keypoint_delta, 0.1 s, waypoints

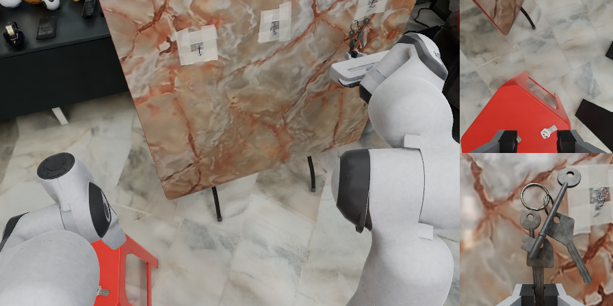R 352 659 792, -35 13 93, 94 3 35, 7. L -324 825 343, 0 100 0, 71 0 -70, 32. Camera 1061, 0 83 56, 100 0 0

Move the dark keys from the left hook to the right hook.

R502508503516483509508485503 L489516488499501493501501506
